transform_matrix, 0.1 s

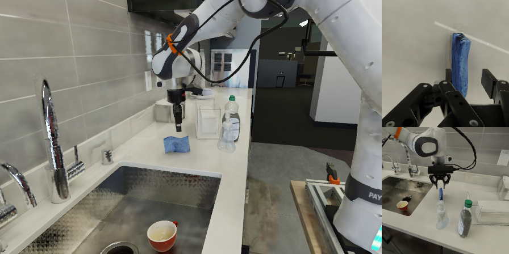R 567 -375 117, -4 -3 -100, -33 94 -1, 44. Camera 287 548 427, 23 -93 -30, -97 -24 0
matrix: -0.942 -0.334 -0.040 0.567 -0.333 0.943 -0.025 -0.375 0.046 -0.010 -0.999 0.117; gripper: 0.044

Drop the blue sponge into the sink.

matrix: -0.933 -0.360 -0.001 0.577 -0.360 0.933 -0.002 -0.374 0.002 -0.001 -1.000 0.111
